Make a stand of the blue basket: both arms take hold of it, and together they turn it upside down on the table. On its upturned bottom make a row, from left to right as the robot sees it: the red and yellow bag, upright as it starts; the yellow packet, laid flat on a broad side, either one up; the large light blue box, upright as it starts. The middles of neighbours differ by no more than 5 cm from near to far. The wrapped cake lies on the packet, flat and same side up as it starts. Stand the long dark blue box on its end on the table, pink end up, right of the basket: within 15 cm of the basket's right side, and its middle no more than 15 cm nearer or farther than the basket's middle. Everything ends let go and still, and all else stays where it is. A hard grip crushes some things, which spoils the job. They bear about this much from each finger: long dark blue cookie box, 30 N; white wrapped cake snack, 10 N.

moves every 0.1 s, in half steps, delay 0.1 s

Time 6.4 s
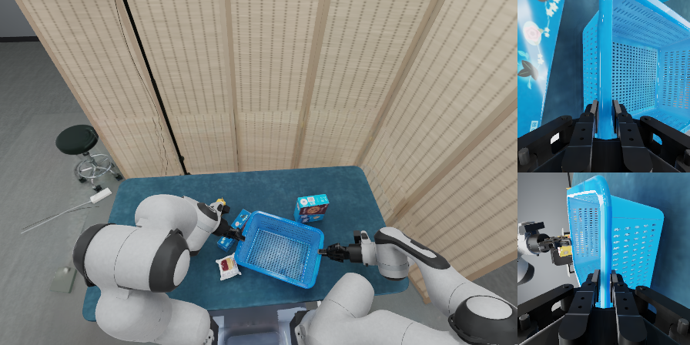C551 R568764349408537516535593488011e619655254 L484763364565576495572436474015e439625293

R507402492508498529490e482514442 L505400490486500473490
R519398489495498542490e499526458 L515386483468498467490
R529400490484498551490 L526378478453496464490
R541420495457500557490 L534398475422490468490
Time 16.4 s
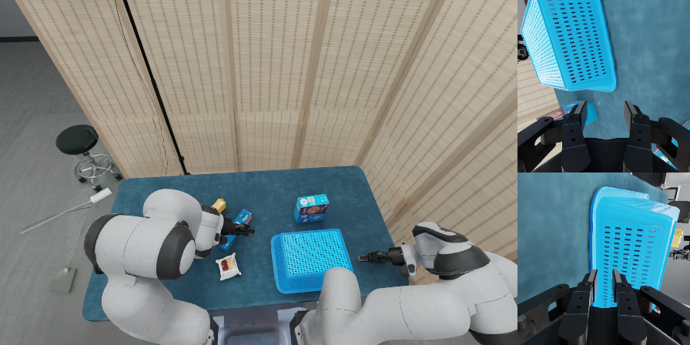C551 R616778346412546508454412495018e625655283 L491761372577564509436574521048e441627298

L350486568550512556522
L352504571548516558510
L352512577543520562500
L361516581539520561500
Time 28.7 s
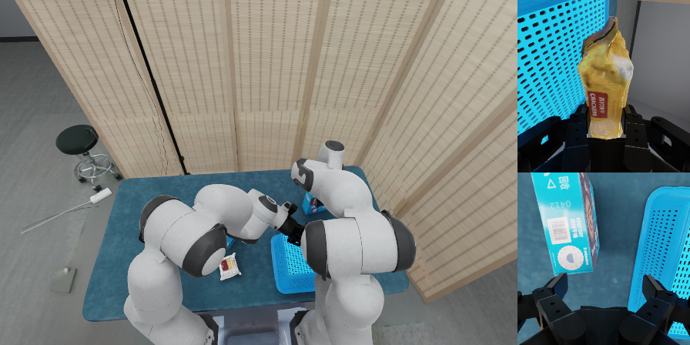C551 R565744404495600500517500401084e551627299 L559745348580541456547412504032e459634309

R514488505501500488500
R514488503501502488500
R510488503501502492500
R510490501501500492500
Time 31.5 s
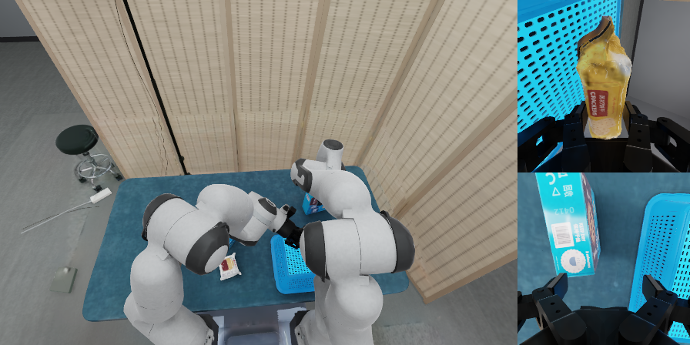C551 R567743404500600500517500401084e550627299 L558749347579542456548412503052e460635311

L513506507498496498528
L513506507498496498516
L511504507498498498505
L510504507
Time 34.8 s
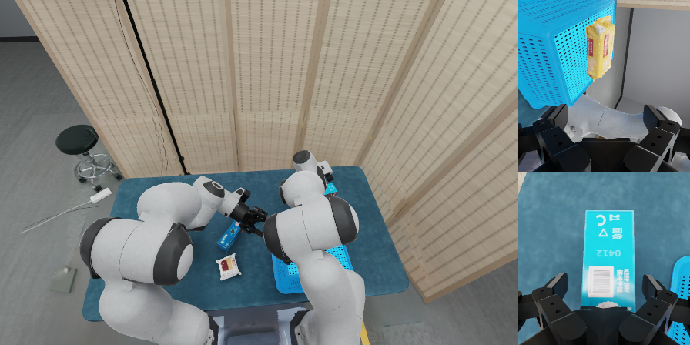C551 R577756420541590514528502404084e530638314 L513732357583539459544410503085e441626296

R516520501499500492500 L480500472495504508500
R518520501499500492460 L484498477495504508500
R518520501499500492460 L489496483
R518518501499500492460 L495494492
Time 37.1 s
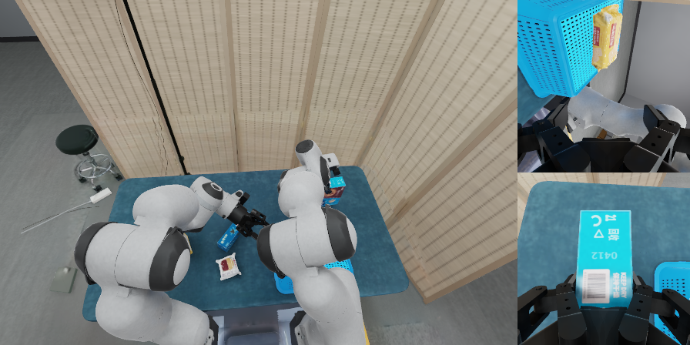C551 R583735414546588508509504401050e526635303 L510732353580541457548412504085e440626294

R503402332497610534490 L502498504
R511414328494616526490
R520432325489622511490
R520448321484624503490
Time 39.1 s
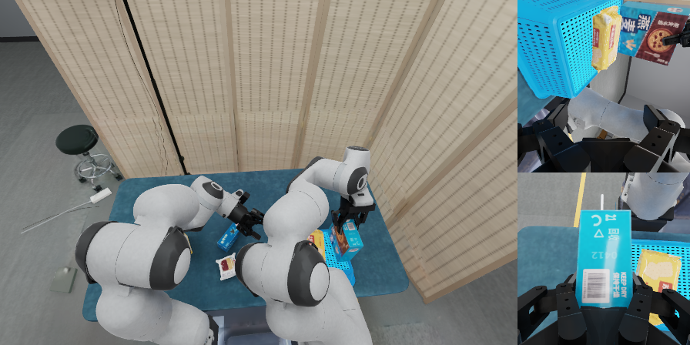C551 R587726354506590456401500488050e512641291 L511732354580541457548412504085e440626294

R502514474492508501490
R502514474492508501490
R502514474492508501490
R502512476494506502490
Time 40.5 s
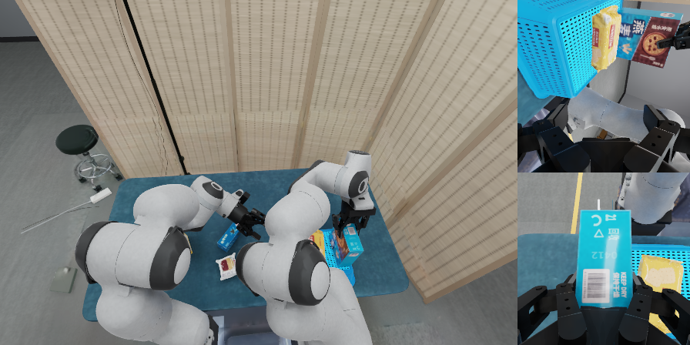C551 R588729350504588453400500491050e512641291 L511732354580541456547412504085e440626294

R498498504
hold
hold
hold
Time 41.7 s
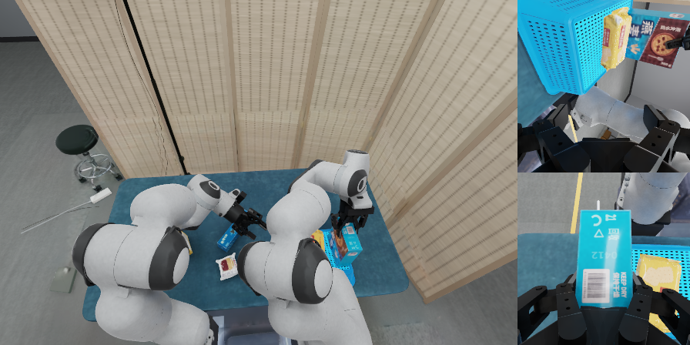C551 R587729351504588452400499491050e513640292 L504733355577548457554416504085e439625292

R508514499504500500535 L325488500506470557500
R508512499504500500535 L320490496507468559500
R508512499504500500528 L320492492509466559500
R508512499504500500516 L324496494512464557500
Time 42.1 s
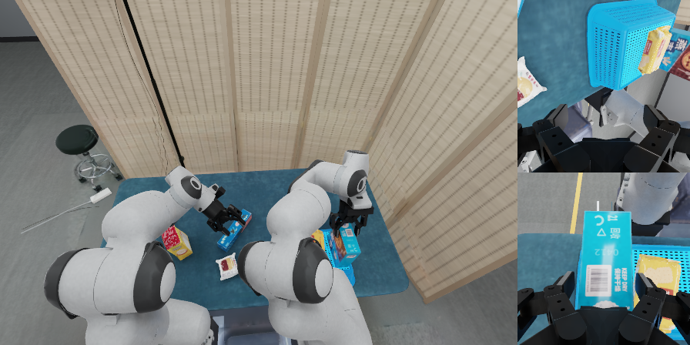C551 R587729351504587452400499491081e513640292 L475733359563571467577437510085e434624278

R508512499 L326500494514462557500
R506500502 L326502494514462555500
R501488508 L328504495516460553500
R498460524 L328516497518460552500
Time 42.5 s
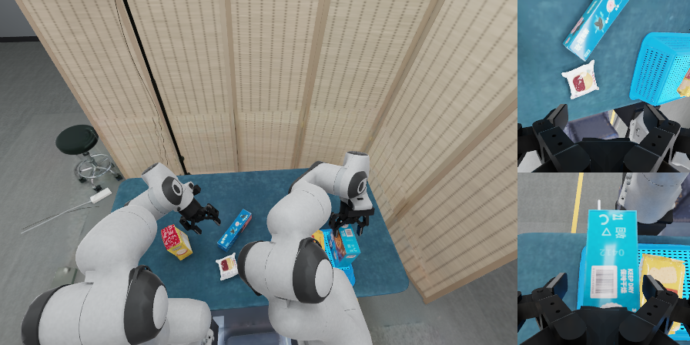C551 R588730351504588452400500491085e513640292 L452733360547586479588456519085e434625267

R495436538 L328526497520458552500
R484420547500502502500 L336546495520460550500
R476412548 L346560494518462548500
R450426546500508500500 L376564492517468539500
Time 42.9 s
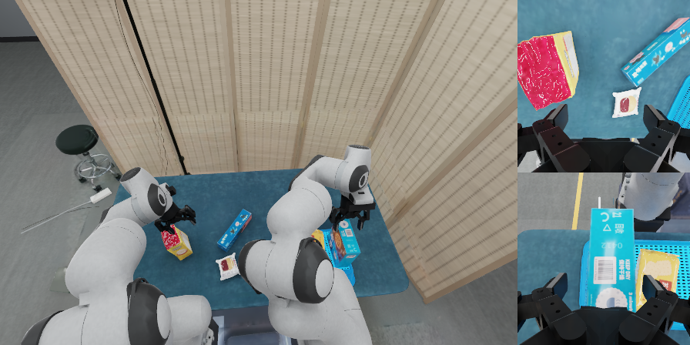C551 R587723356504589454400500491085e514640292 L423738362525597496591478534085e437626261

R428442543500512500500 L400562492513472533500
R392456542502518500500 L436546493510480523500
R360468545504522502500 L458532495505486516500
R333476551506524502500 L478520496503490510500
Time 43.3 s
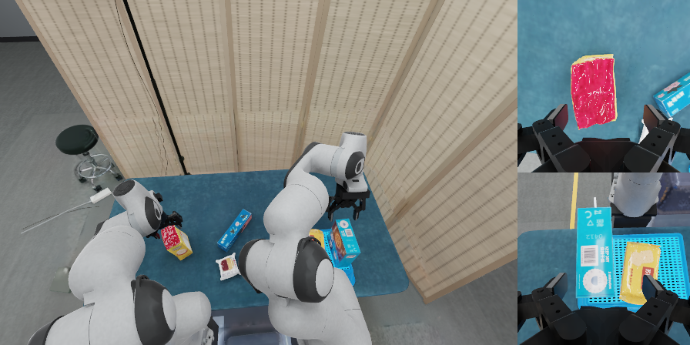C551 R577716362501589455400501499085e513640292 L411745362514599504590486542085e439626261

R324480550506526500500 L486512499501492508500
R322500550506526498500 L490510497499494508500
R324518546506526496500 L490510497499494508500
R326552545504526496500 L490510495500494506500
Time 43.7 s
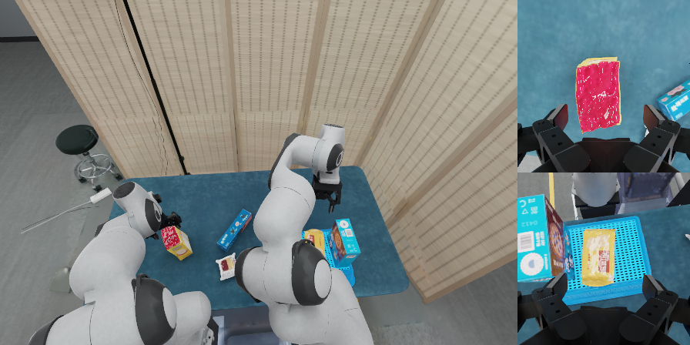C551 R552715370494590458401499512085e511642290 L410745362513599505590486542085e439626261

R328578543504526494500 L490510495500494506500
R332604543504528494500 L492510495500494504500
R338622545507528492500 L494508498
R342632550507528492500 L498504498
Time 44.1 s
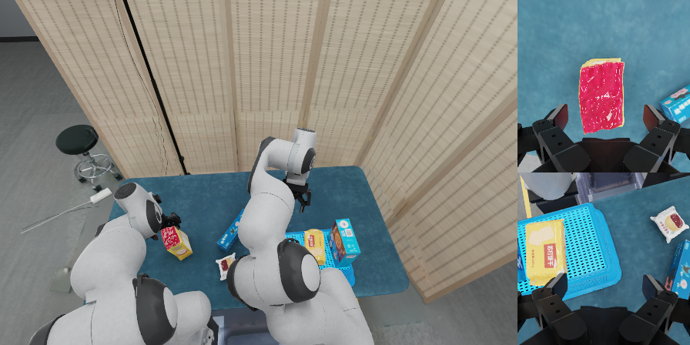C551 R529726376488591460403498524085e507645289 L409746362511599505589488544085e439626261

R347636552505528492500
R351636557504528494500
R351638559504528494500
R359632559504526494500
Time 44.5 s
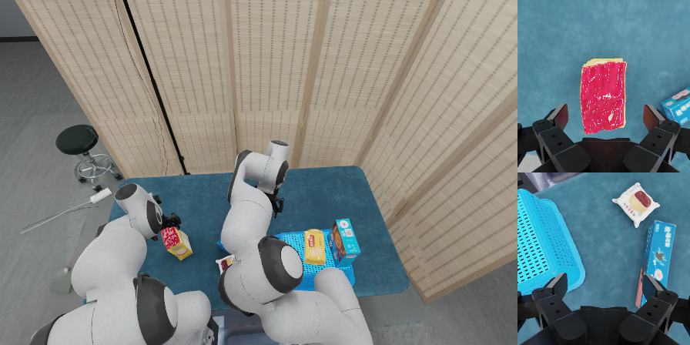C551 R501747382482592464408498540085e499653292 L409746361510599505589489545085e439626262

R367628558502524494500
R392610550502518494500
R412596543502516496500
R443570534500510496500
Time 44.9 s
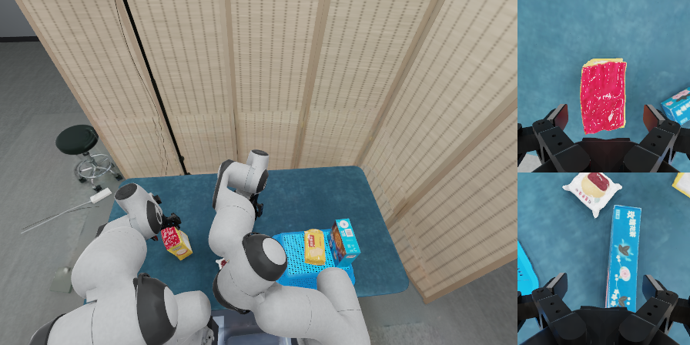C551 R483762388480592467413499549085e494661296 L409746361510599505589489545085e439626262

R466550525500508498500e463570515
R482534521e471558510
R491526513
R493522508
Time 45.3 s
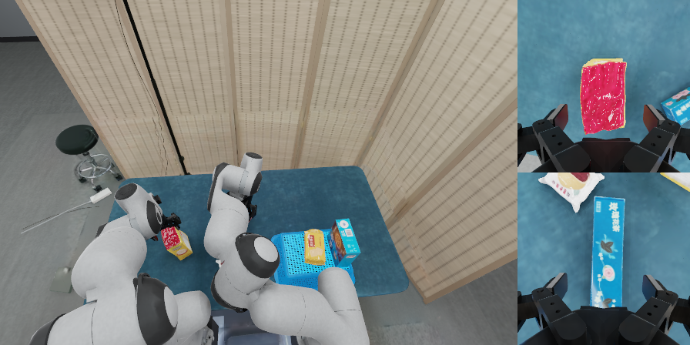C551 R480766391479593469415498552085e492666298 L409746361510599505589489545085e439626262

R494520506
R492518503
R494518504
R498520504
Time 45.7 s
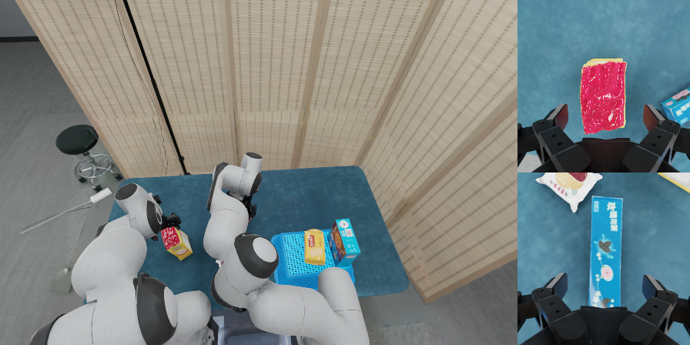C551 R478766391478592468415497553085e491667298 L409746361510599505589489545085e439626262

R504520504
R506518504
R506510502
R504502502
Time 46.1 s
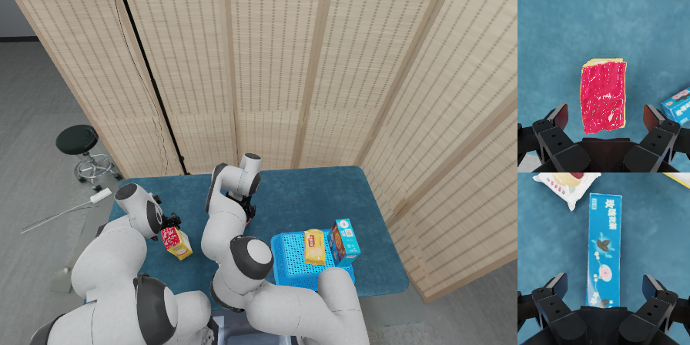C551 R479768391479592468415499553085e489670298 L409746361510599505589489545085e439626262

R500496500
R498492498
R498494498
R496494496
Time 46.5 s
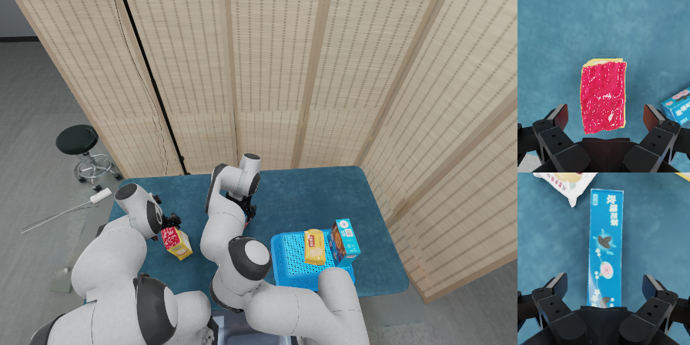C551 R479769392481593468415500553085e489672298 L409746361510599505589489545085e439626262

R496496496
R496496496
R496496496
R496496496
R496496496
R496502494
R497506492
R493528485
R491546481
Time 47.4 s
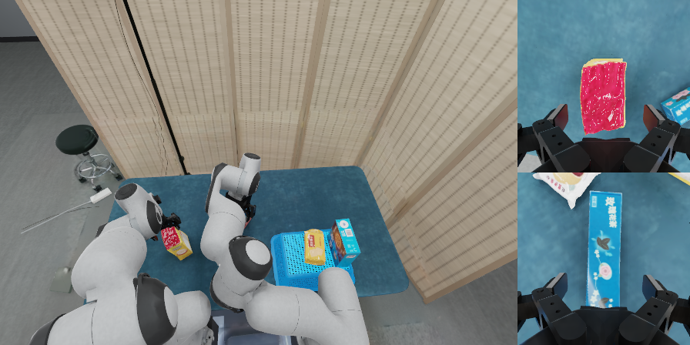C551 R478768392480593468415499552085e489671298 L409746361510599505589489545085e439626262

R490570475 L500504500
R492586475e479542484 L502508500
R498586480504502496500e477546482 L504528502500502500500
R503580484507500492500 L506548502
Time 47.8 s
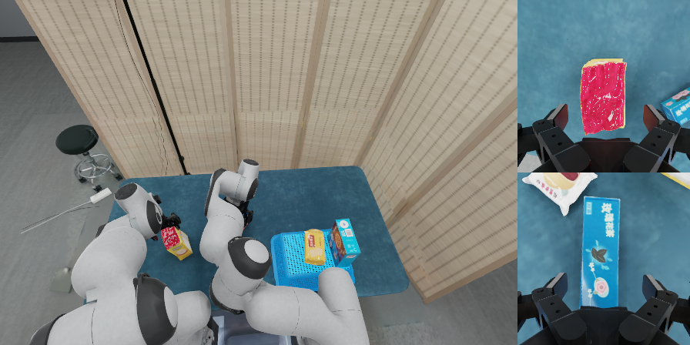C551 R474775387477591465415498553085e488673298 L409746362510599505589489545085e439625262

R512562495507500490500 L510576503500504500500
R514542501509498491500 L510572501
R516528505509498493500 L512558501
R515520507509498493500 L510538503
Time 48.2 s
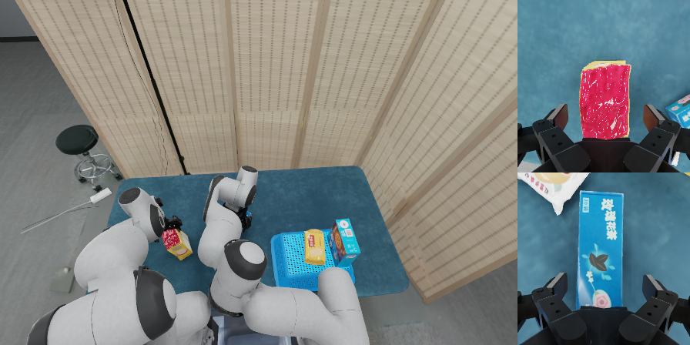C551 R473782385477591465416499554085e487676297 L409753361509600505589490545085e438625266

R515518507508498495500 L508522505
R515518507506498494500 L508514505
R516516505506498494500 L508512505
R512514503504498494500 L508512505
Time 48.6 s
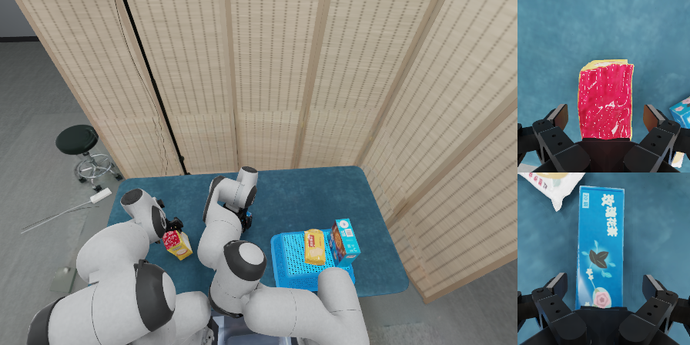C551 R474783386478592467415499553085e486677297 L409754362508600505589490544085e437624268

R508508503 L508512503
L506510502
L502506500
R500496500
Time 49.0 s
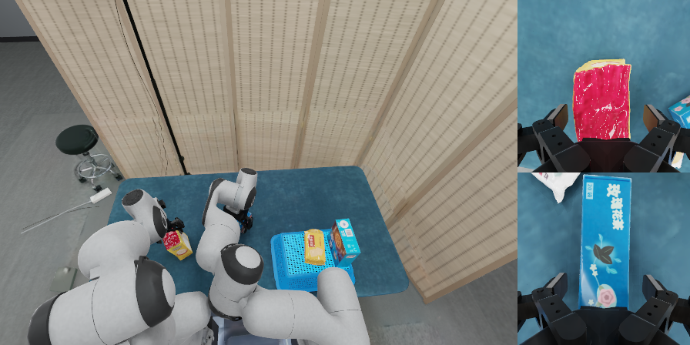C551 R475785386480593468415500552085e485679296 L410756362510599505589489543085e437624270

R498496500
R498496500 L498496500
L498496500
L500496500
L500496500
L500496500
L500496500
L500496500
R498498498498502502462 L500496500
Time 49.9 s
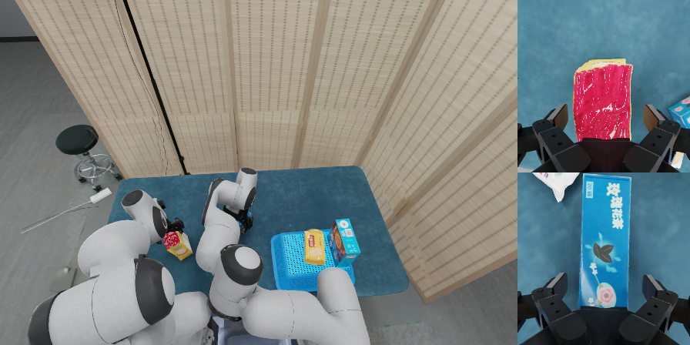C551 R476785386481593469415500552085e485679295 L410756362510599505589489544085e436624270

R498498498498502502462 L502496502
R498498498498502502463 L502496502
R498498498498502502478 L502496500
R498498498498502502493
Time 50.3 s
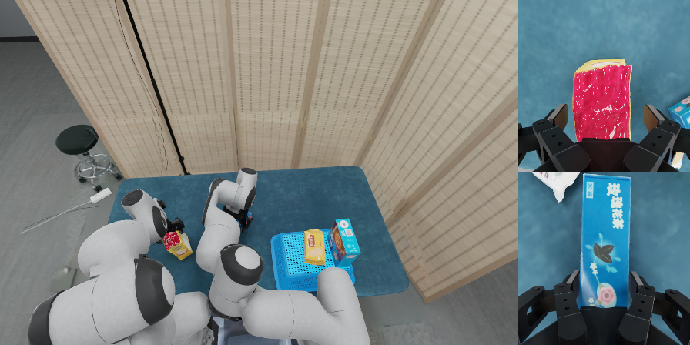C551 R476785386480593469415500553047e485679296 L410756362510599505589489543085e436624270

hold
R496498498
R496498498
R496498498
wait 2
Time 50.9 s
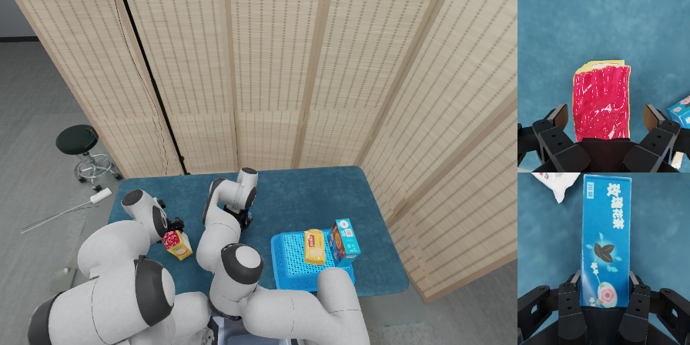C551 R476785386480593468415500553047e485679296 L410756362510599505589489543085e436624270

hold
R500496500
R502492502
R502474502
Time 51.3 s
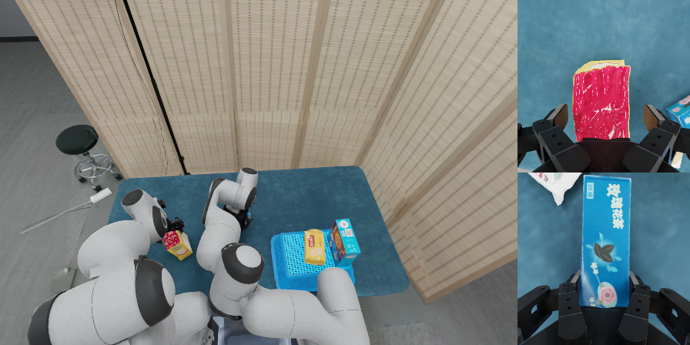C551 R475784386479592468415499553047e486678296 L410756362510599505589489543085e436624270

R504458502
R506426502
R510400499500496498500
R529376490502488500500
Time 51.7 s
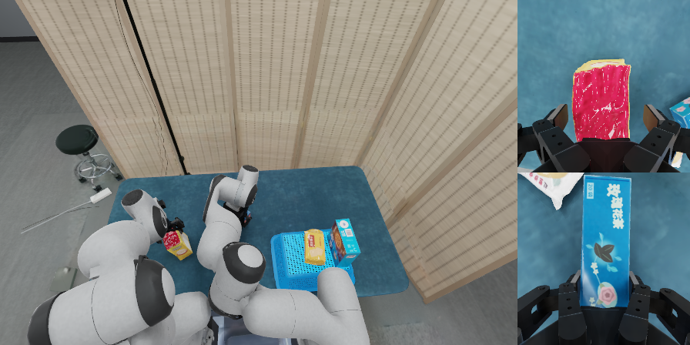C551 R474779387477592468416498554047e487676296 L410756362510599505589489543085e436624270

R543362483502480504500
R578358472505466514500 L500504500
R607358464506452527500 L500508500
R638362457507438537500 L502524502500502502500
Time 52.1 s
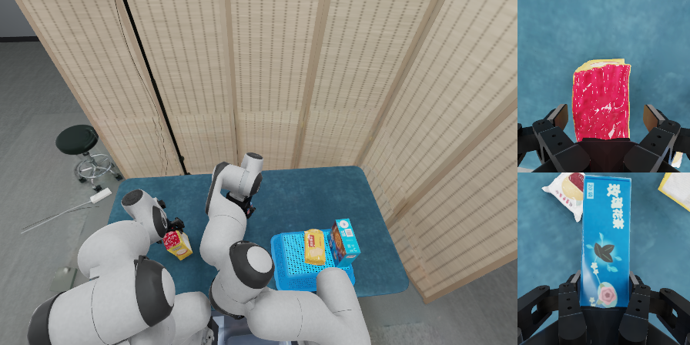C551 R480760387475591468411492546047e491667294 L410756362510599505589489543085e436624270

R656362450509430545500 L502538504
R663362447512426551500 L502544506502504502500
R663362447514426555500 L501546508
R659360446518426558500 L499540510
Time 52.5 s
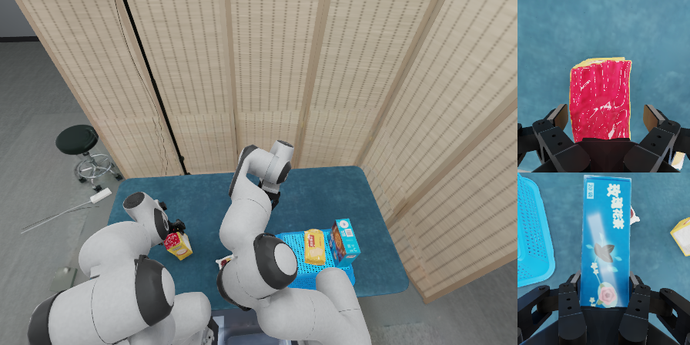C551 R507737382466586463406467509047e503650294 L412759361510599506589489543085e436624271

R654360450519426560500 L495530512
R654360454523428560500 L493522511
R654360458525430562500 L493518513
R655358462529432562500e662420505 L493516513500504500460
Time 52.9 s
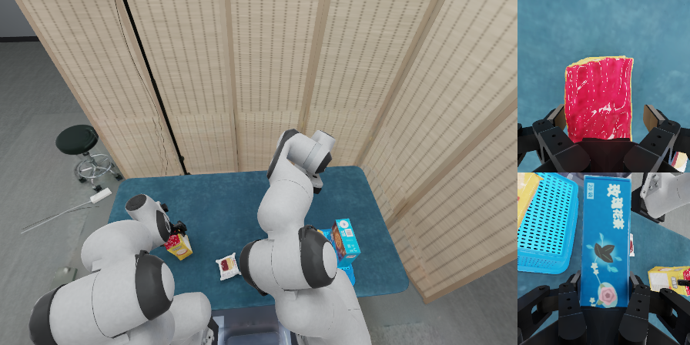C551 R531717374454578458424441473047e521637295 L412760361510599505590489543085e435624273

R657354466531432563500 L493516513500504500460
R659360470533434561500 L493516511498504500460
R661366472535436561500 L493512510498502502460
R664390475537438561500 L495508510498500500460
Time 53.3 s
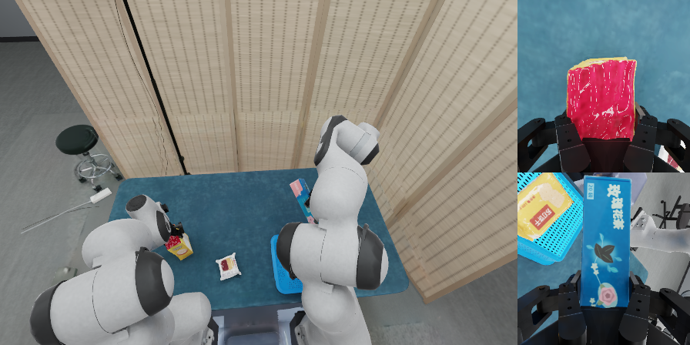C551 R552701369444570455454429447047e539629296 L412762361510599506590489542052e435624274

R666410475539440561500 L498506506498500500460
R668438475543442564500 L498504504498500500460
R671458473545444564500 L498502500498500500460
R673480473545448564500 L508488499
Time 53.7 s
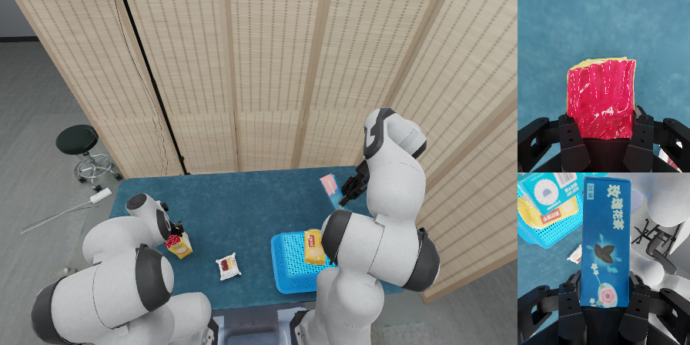C551 R578689363435558452501437422047e566627298 L411762363510599505590489541049e435624276

R673494473547450564500 L516476495
R673520473549454566500 L545454491498504500490
R674540476551456566500 L573432488498506500490
R662568477547462560500 L614406483500508502490
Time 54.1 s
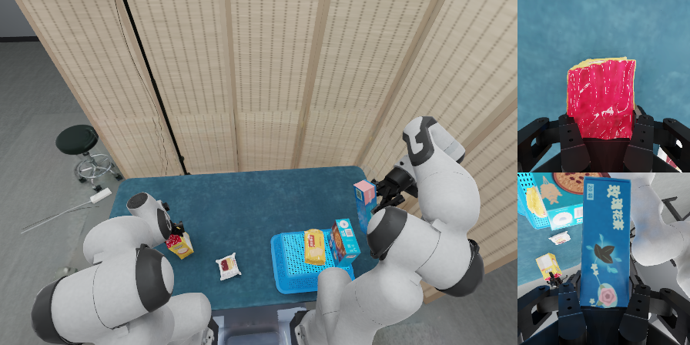C551 R602693358427547449537465414047e592633298 L415761363511599503591489539049e436624273

R652590480544468556500 L640386479504508502490
R621606487535476543500 L659376472506508504490
R595612491528480532500 L663376463506508504490
R562614497517486517500 L662382457506506504490
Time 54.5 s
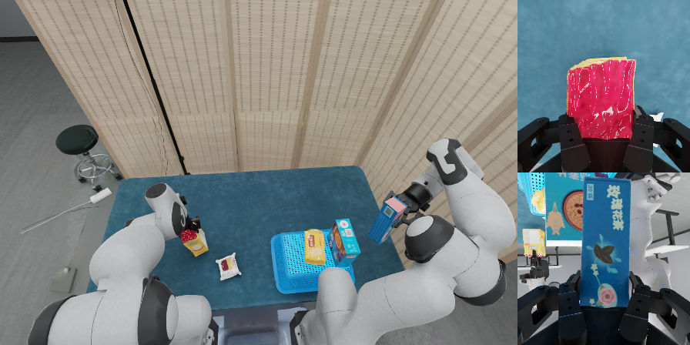C551 R620710354422535449553495415047e614646298 L438748362512599501594488532049e439626260

R542616501512490505500 L658388454506506504490
R528618504506492494500 L654394458506506504490
R520618504505492490500 L651398462504506504490
R514622499503492490500 L649412466504506504490
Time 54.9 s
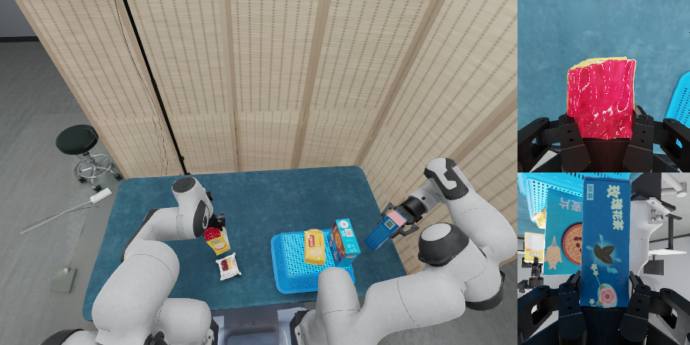C551 R623729354420532449554502416047e624658299 L464734358513599502596487525049e440630246

R514624497503492490500 L649426468504506506490e511516465
R516618495503494490500 L649448470502506506490e517506487
R518610495501494490500 L647464469502506506490
R521586494501494490500 L649480472500506506490
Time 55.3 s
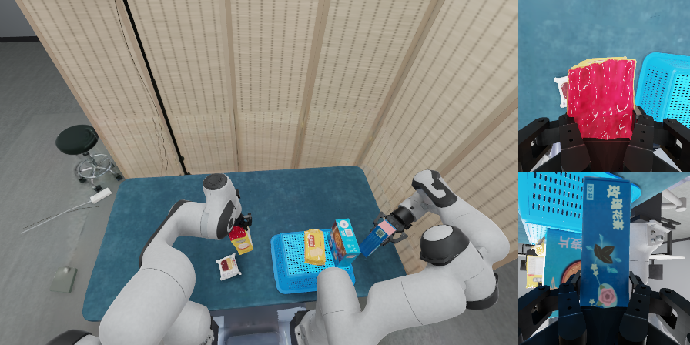C551 R622746355421533449555502416047e628664301 L486726354513599503597487519049e440631244

R522566496501494490500 L650492476498504506490
R524540496503494490500 L654504482498504504490
R526524496503494488500 L658514486498504504490
R530512496503494488500 L647524489498504502490
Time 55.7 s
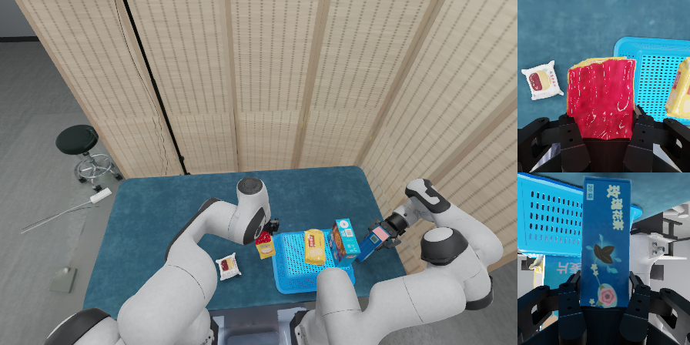C551 R621757354420531449554502416047e631670302 L509726349512599502599488512049e443629249

R530508496503492486500 L637530491498504502490
R530504496503492488500 L605528496
R528504498503492488500 L574524504502500506490
R528502498503494488500 L535516513503498508490
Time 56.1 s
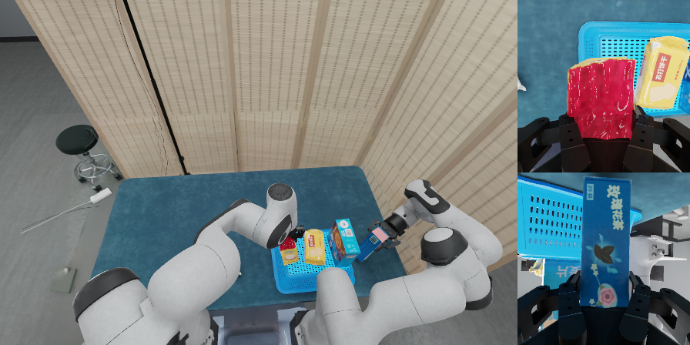C551 R621758354420532449554502416047e632670302 L531731345515599499599486508049e447626262

R528502496503494488500 L507508519507498511490
R528502496503494488500 L490502521507496511490
R528502496503494488500 L482498521509494511490
R526498498501494490500 L480496521509494511490
